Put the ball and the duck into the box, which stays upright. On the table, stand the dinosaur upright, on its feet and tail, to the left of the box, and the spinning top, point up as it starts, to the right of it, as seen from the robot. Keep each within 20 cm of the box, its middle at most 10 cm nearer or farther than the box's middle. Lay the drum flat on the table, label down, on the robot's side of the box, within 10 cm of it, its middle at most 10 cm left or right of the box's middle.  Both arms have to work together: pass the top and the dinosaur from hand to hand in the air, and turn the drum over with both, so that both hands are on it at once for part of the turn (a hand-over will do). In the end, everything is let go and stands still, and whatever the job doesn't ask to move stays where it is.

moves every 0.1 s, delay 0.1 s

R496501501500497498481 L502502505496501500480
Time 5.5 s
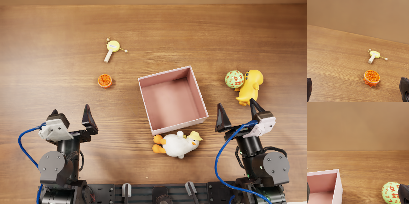C572 R559646296481501598598510518096 L441654293490515598598485512095

R491502502500493497481 L503504509491502501480
R483504504499487494490 L505504516484504502491
R478508505498482492500 L508494521483506502500
R473510505498479490500 L510487526484507502500
R469510503498477489500 L511489527483508503500
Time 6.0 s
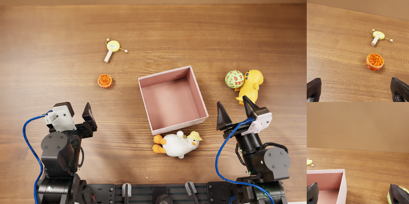C572 R555646298472502596596506528077 L443661298492539592599489513076

R468510502498476489500 L511490527483508503500
R470506502500476489500 L512491528482508503500
R471501502501476490500 L513490529483509502500
R470496503503476490500 L513490530483509502500
R470490503505476490500 L513490530484509502500
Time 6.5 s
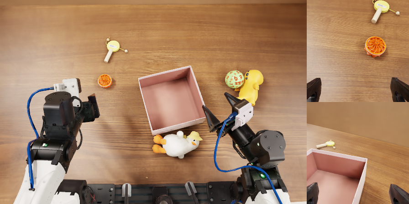C572 R545654300448513584585498553077 L445665306496569572599496509076

R471490504505476490500 L513490532484509502500
R472490503506476491500 L513492532483509502500
R472489504506476491500 L513493532483510501500
R473489503506477492500 L514493532483510501500
R473489502507478492500 L514494532483509501500
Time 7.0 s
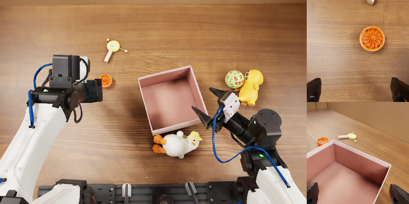C572 R537656302431521569569492572077 L448667314499588547600500503076

R475491501507479493500 L514495532484509501500
R478490502507481494500 L513496531486508500500
R484489502506486496500 L510495524493507500500
R485489501506487497500 L509495522494506499500
R486490501506488497500 L509494518493506500500
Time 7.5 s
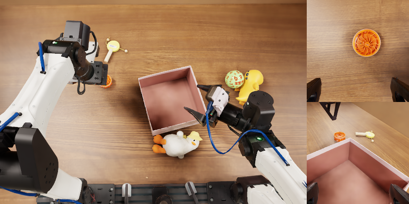C572 R529657303419528552550487585077 L451669323500598519600501495076

R487491502505489498500 L509496519494505499500
R489490502505490498500 L509498517495505499500
R489490502505491499500 L508497516495505499500
R489489502505491499500 L509497516496505499500
R490490502504492499500 L509498515497504499500
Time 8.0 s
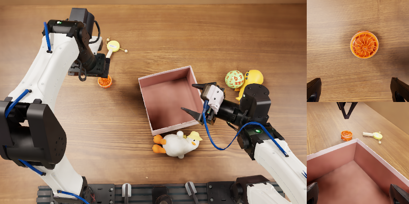C572 R526657303416531545542484589077 L452669328499600506600501491076

R490490502504492499500 L508498513497504499500
R491490502504493500500 L507498512498504499500
R491490502504493500500 L507498511498504499500
R493490502503494501500 L507498509499503499500
R494490502504495501500 L507498508501503499500
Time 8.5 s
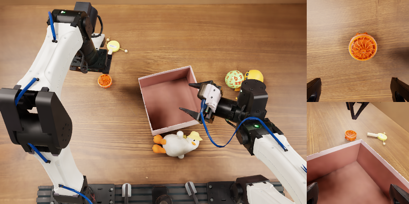C572 R524658304415533540537483591077 L453670330499600499599501489076

R494490501503496501500 L506497506502503499500
R495490501503497501500 L505497506502502499500
R495490501503497501500 L505497505
R496492502503497501500 L504497505
R497495501 L503499503
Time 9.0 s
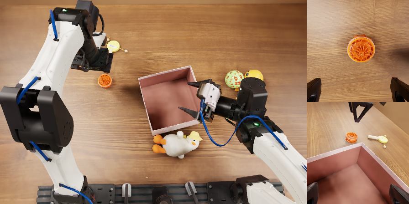C572 R524656304414532539535482592077 L454669331499600500599501488076

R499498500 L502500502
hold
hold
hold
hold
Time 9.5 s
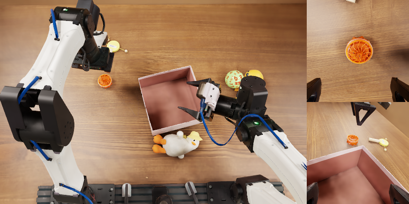C572 R523655304413531538533481592077 L455669332500600500599501487076

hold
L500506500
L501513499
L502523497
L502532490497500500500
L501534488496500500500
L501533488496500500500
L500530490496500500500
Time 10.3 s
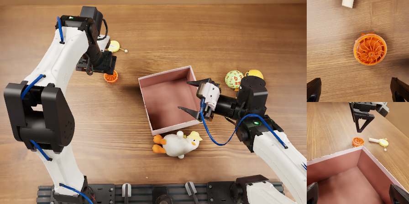C572 R523655304413531538533481592077 L456676333500600503599500486076

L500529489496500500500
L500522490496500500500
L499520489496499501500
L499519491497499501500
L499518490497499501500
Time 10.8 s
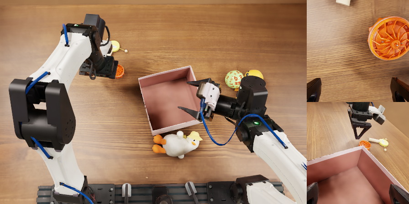C572 R523655304413531538533481592077 L456684333500600503599500486076

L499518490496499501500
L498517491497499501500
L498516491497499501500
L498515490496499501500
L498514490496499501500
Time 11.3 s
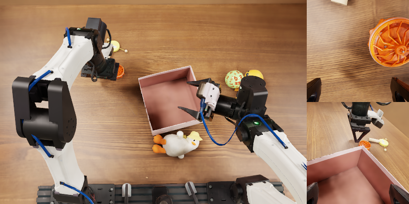C572 R523655304413531538533481592077 L456687333500600503599500486076

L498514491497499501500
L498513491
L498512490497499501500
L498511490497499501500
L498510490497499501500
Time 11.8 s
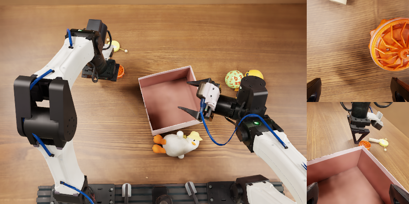C572 R523655304413531538533481592077 L456689333500600503599500486076

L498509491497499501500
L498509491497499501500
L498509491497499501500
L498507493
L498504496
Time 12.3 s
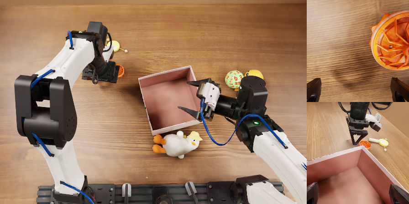C572 R523655304413531538533481592077 L456691331500600501599500486076

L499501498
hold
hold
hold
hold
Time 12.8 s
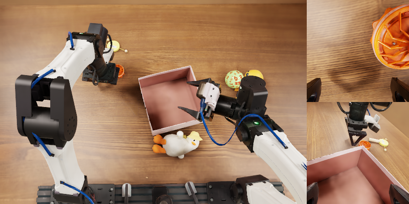C572 R523655304413531538533481592077 L456691330500600500599500486076

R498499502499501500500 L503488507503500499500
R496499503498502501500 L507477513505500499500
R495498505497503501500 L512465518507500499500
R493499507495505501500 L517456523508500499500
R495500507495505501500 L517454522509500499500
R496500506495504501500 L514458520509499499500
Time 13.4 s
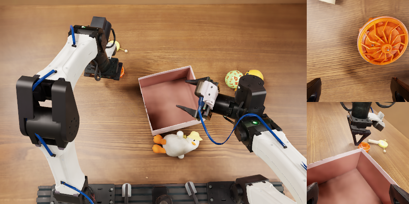C572 R521654305413531539534482592077 L460685333500600502599500486076

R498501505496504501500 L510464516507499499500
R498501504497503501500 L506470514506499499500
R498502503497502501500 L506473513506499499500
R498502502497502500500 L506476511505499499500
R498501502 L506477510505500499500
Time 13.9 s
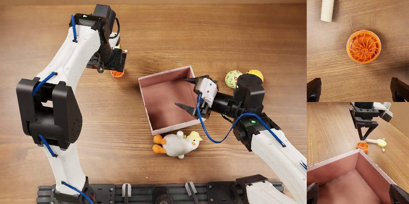C572 R521654306414531540537484592077 L464676336501600506599500486076

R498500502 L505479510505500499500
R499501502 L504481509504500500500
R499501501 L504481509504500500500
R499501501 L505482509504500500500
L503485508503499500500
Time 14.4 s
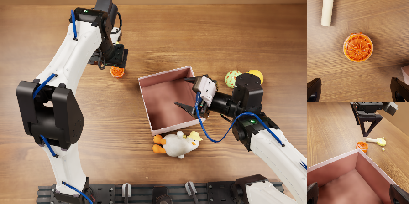C572 R520654307414532541538486591077 L466671338502600508599499486076

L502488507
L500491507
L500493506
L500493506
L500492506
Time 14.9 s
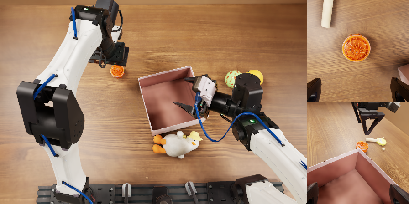C572 R520654307414532541538486591077 L467670338502600509599499487076

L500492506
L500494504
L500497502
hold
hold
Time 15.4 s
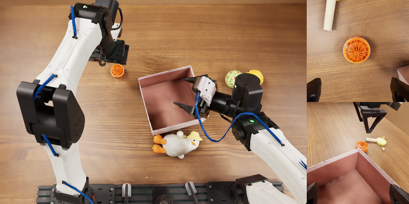C572 R520654307414532541538486591077 L467668339501599510599500487076

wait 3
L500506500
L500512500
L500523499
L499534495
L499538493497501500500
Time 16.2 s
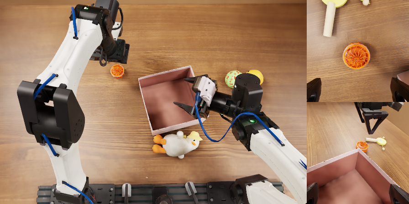C572 R520654307414532541538486591077 L467671341502599513599500487076

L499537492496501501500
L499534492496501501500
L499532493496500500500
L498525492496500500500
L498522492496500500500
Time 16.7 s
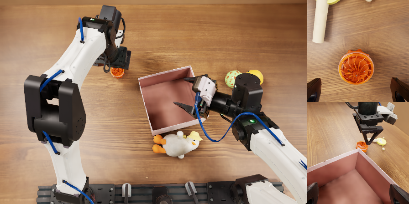C572 R520654307414532541538486591077 L467681342502599513599500487076

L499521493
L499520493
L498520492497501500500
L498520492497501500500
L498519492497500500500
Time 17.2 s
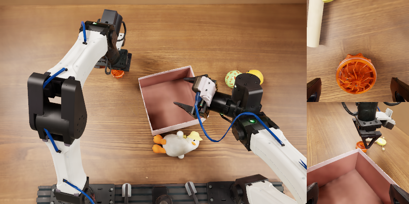C572 R520654307414532541538486591077 L467685342502599513599500487076

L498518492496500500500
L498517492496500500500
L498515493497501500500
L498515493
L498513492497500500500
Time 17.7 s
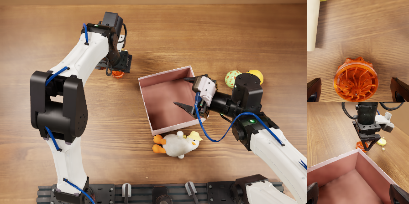C572 R520654307414532541538486591077 L467688343502599513599500487076

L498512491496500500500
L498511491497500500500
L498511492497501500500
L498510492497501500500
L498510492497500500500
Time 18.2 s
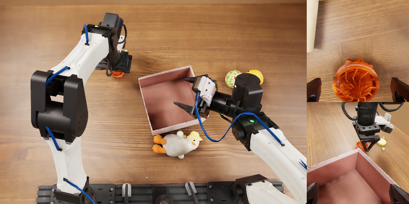C572 R520654307414532541538486591077 L467689342502599513599500487076

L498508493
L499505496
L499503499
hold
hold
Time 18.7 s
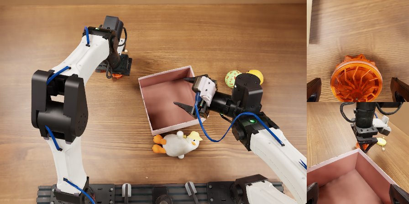C572 R520654307414532541538486591077 L467691341501599510599500487076

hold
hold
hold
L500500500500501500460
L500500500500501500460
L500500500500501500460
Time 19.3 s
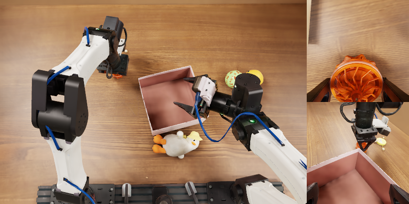C572 R520654307414532541538486591077 L467691340501599510599500487052

L500500500500501500460
L500500500500501500460
L501500500500500500460
L501485502502500500490
L501470505503500499490
L501460508505500499490
